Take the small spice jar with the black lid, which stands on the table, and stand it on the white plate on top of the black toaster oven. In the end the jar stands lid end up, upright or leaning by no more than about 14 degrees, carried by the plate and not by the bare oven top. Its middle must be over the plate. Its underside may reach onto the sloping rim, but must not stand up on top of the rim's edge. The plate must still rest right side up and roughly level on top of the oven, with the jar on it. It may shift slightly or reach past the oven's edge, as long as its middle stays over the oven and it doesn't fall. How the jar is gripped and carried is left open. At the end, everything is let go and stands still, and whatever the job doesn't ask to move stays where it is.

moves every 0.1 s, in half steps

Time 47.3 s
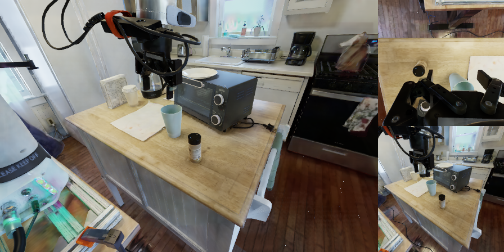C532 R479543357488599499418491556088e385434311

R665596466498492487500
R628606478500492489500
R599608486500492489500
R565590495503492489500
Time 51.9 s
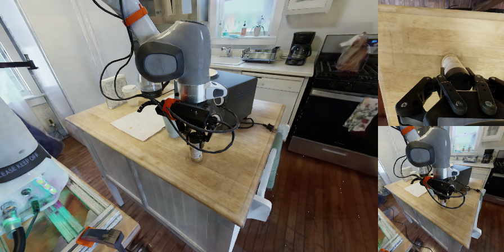C532 R503586354501600500414500551046e416442344

R496506496
R496506496
R499488499
R500472500
R500434503
R497396503
R493352510
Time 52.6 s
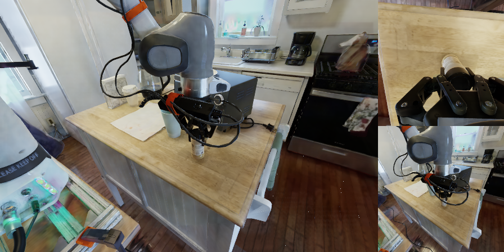C532 R505580355500600499413501549046e414440341

R486318517
R481302529
R478298537
R479310551
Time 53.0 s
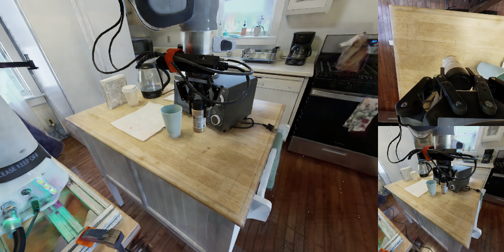C532 R506554361500600501413499549046e404435331

R480322564499506501490
R485342585497506500490
R493360601494506500490
R499386617492506500490
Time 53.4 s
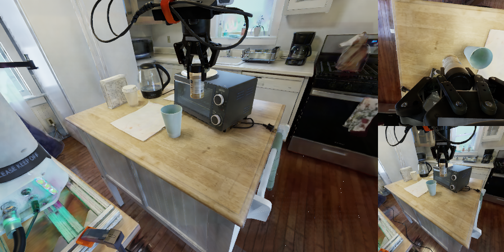C532 R505531375500600503413498549046e399434328

R503406630492506500490
R510434644492506500490
R515456655493508502490
R518478661493508502490
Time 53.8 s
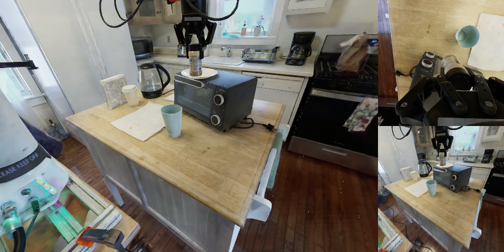C532 R505521398501600503412499548046e402436337

R521490664493510502490
R524500663493510502490
R524504663493510502490
R525508642493508502490
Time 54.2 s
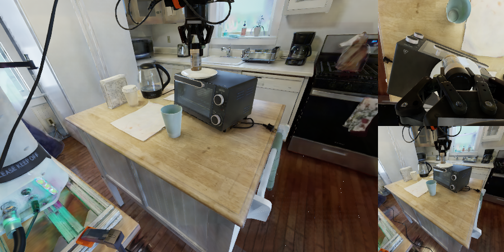C532 R507523424500600503412498548046e410442352

R525508625493508502490
R522506590493510499490
R520500563493510499490
R514490532494510497490
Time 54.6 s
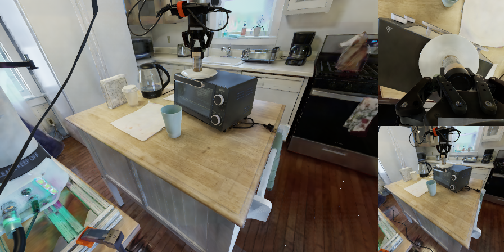C532 R509528440499600501412499548046e416450363

R507480510496510499490
R503474497496510499490
R500472492497510500490
R498472490497510500490
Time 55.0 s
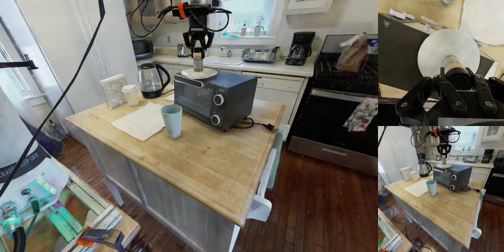C532 R510528442499600501412499548046e418452365

R500474489499510499490
R500478489499508499490
R500486489
R495490490
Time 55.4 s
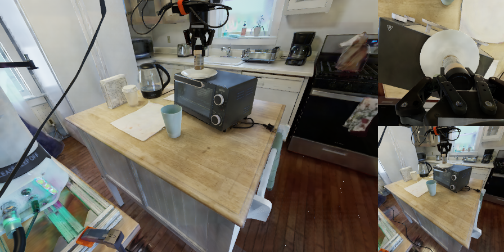C532 R511526441499600501414499551046e418452365

R494494494
R493496496
R494498497
R496502496
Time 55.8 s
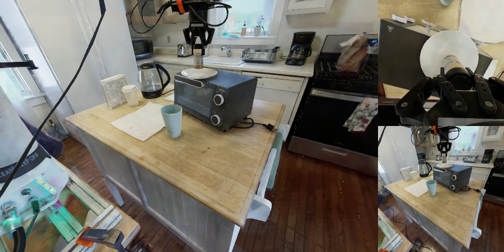C532 R510525441499600501414499552046e417451365

R497504494
R498504493
R500504494
R501502496
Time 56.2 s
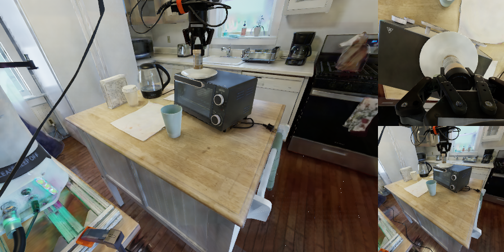C532 R510525440499600500415499552046e417451365

hold
hold
hold
R503500503
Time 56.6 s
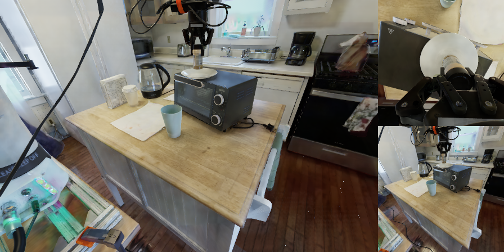C532 R510525440499600500414499552046e417451364

R503500503
R503500503
hold
hold
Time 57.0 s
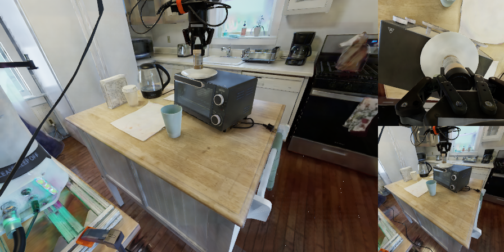C532 R510525440500600500414500552046e417451365

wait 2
R504506504
R509512508
R513524512
R516532515
R517542517
R516548515
